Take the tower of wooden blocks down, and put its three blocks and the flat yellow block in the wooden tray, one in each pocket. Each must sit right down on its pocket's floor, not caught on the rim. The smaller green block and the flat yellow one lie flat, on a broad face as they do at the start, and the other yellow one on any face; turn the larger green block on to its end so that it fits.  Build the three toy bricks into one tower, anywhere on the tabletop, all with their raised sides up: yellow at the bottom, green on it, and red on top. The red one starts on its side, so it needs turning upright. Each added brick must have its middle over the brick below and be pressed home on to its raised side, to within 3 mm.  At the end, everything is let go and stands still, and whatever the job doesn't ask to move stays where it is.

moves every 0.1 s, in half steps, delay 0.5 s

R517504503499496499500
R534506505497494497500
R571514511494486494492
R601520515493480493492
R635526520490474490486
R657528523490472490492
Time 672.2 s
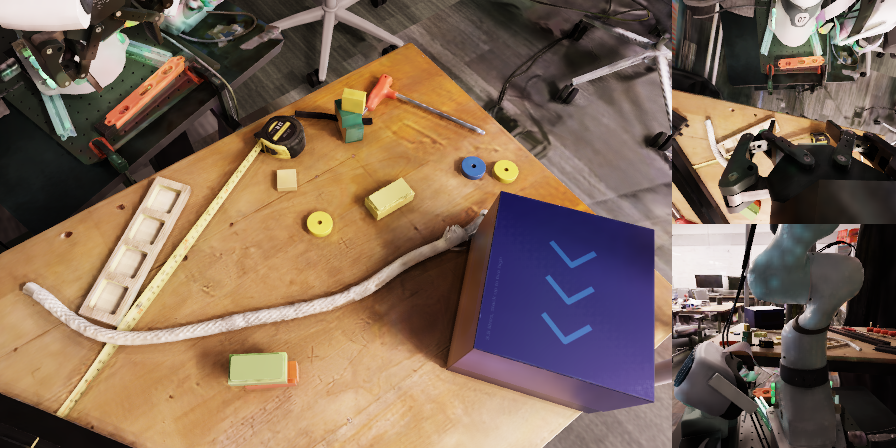C562 R442602357489597523566490574082e373496426

R671530523489470489486
R678532521489468489493
R680534520489468489487
R681534518490470490492
R673534515490472490487
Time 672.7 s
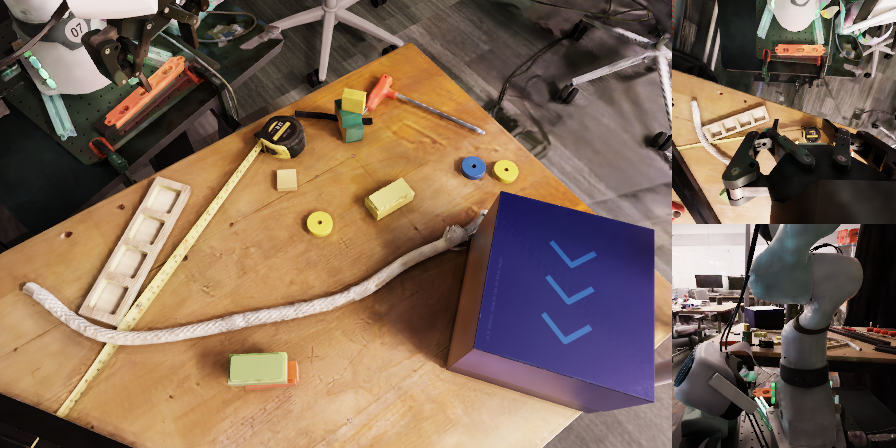C562 R461606361491599514554493584064e380495422

R667534513490472490493
R637542506490476493492
R612548500491480494500
R571546494494488497500
R541542490497494500500
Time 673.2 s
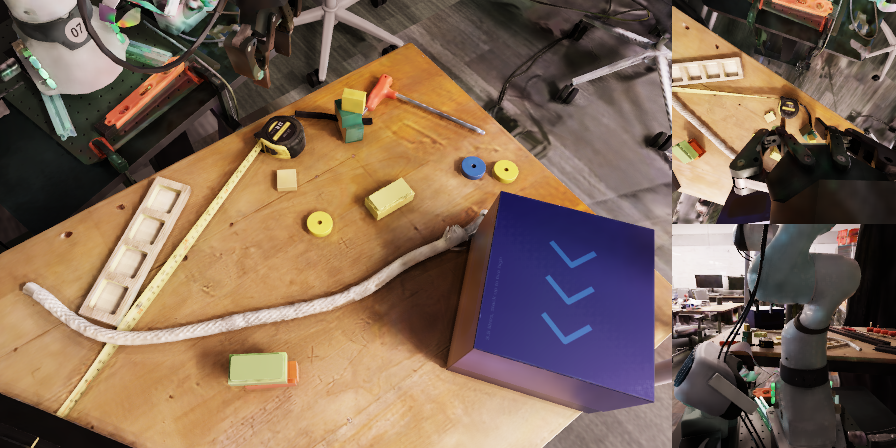C562 R489611366497600505536497593048e394494414

R523526488
R514510489
R513498490
R510494490
R508494491
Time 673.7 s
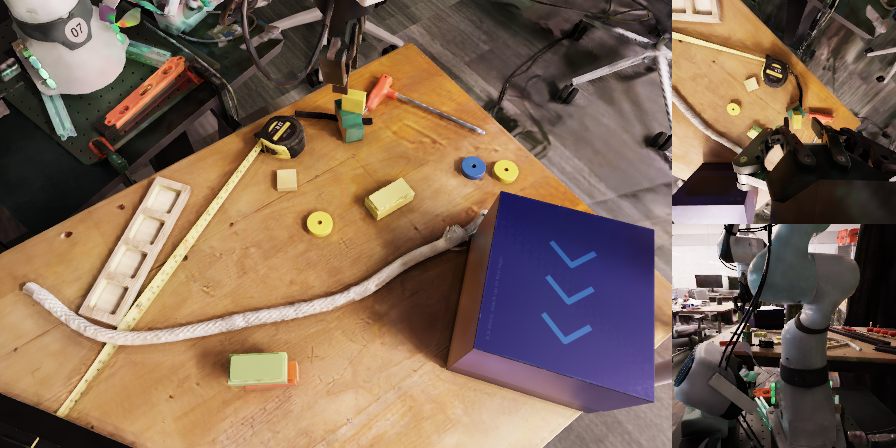C562 R507620369500600501526499597040e408497408

R506496494
R504500496
hold
hold
hold
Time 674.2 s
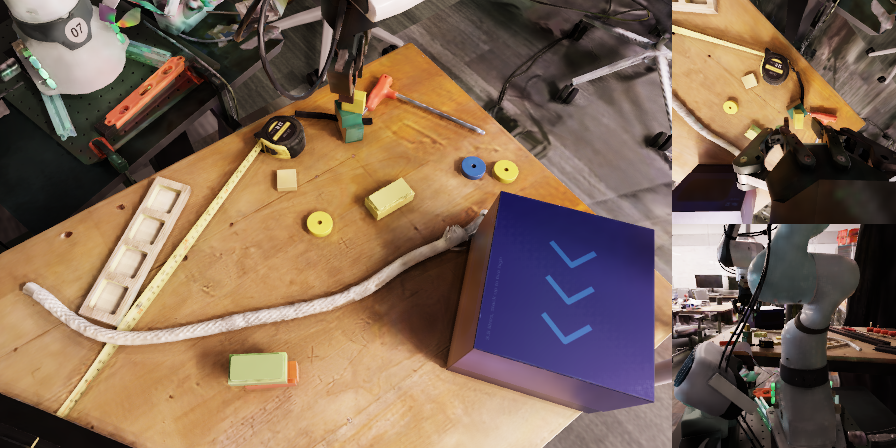C562 R508621368500600501525499597040e411498406

hold
hold
hold
hold
R493500504499492499500
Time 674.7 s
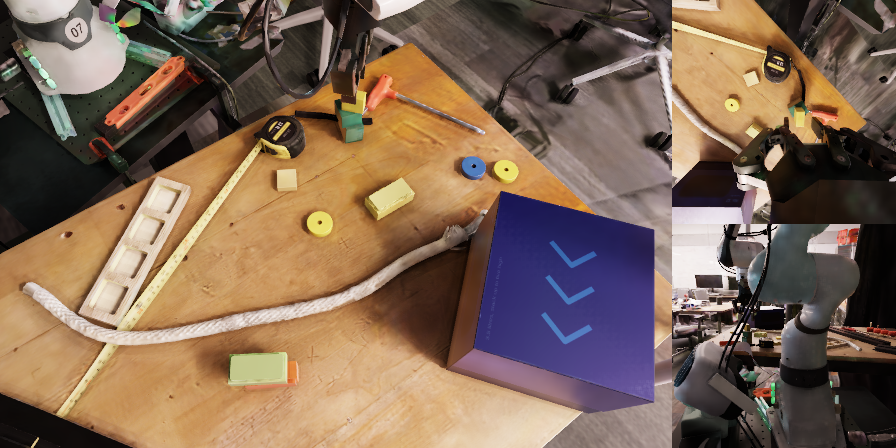C562 R509621367500600500524500597040e411498406

R487500510499484499500
R486516511499484499500
R486530511500486500500
R486534511501490499500
R489532509501492499500
R490522507501494499500
R492512506500494500500
R492504506500494500500
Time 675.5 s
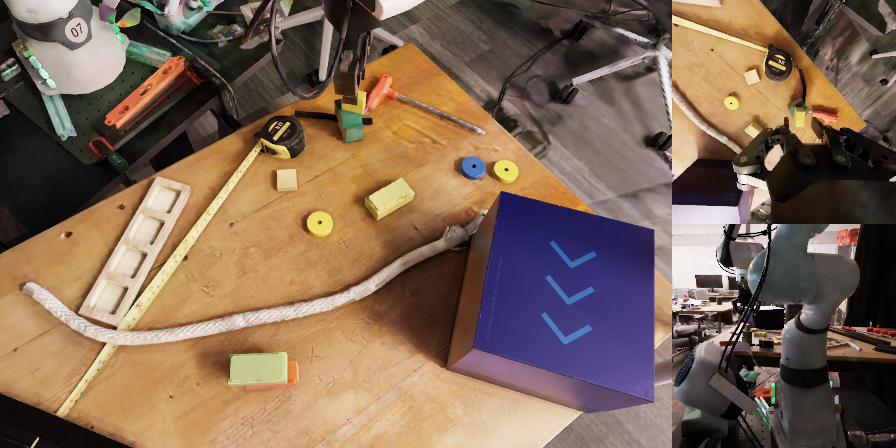C562 R509622368500600499521501598040e412498406

R492502506500494500500
R492500506501494499461
R492500506501494499461
R492500506501496499463
R493500504501498499472
